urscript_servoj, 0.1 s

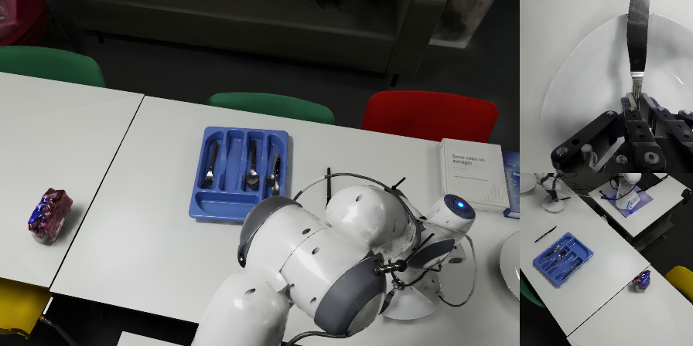R joints -22 36 -20 -110 13 132 -17, 426 -380 48, -18 8 -98, 51 86 -2, 10. Camera 12 -95 1110, 53 12 -84, 22 -98 0
servoj([-0.3765, 0.6307, -0.3428, -1.9222, 0.2184, 2.3086, -0.2904])
rq_move(226)

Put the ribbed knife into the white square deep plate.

servoj([-0.3952, 0.6504, -0.3236, -1.9123, 0.2324, 2.3248, -0.3291])
rq_move(254)
